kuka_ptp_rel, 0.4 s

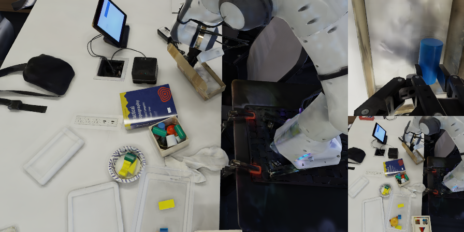R joints -30 56 -18 -107 67 156 -50, 374 -453 44, 18 1 -98, 80 58 16, 28. Camera 416 327 933, 2 -48 -88, -100 -7 2

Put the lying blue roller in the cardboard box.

PTP_REL {A1 -0.17, A2 0.01, A3 0.16, A4 0.11, A5 -0.23, A6 0.10, A7 0.14}
GRIP(0.2)
